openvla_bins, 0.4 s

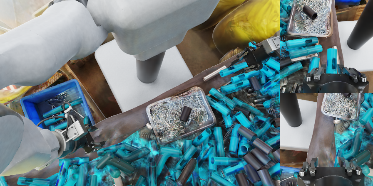R -142 157 829, 36 7 93, 54 80 -27, 51. L 365 -91 896, -38 31 87, -39 -91 15, 28. Camera 973, 0 -16 -99

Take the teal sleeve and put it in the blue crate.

159 122 123 129 131 127 151 110 150 117 124 129 120 0
